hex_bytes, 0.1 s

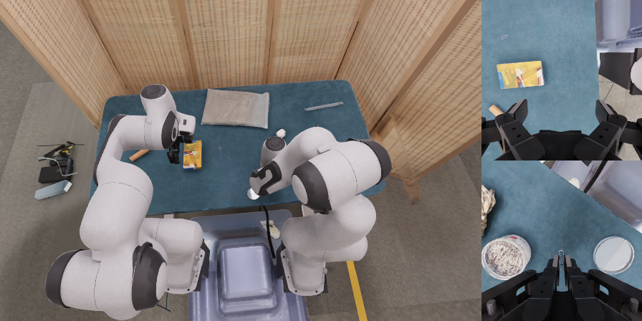R 113 1165 495, 0 100 0, -79 1 -62, 6. L -240 915 506, 1 100 -3, -3 -3 -100, 85. Camera 1217, -1 89 45, 100 1 0

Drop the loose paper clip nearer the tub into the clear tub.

8017D2789800800800FFA800800800800800800003
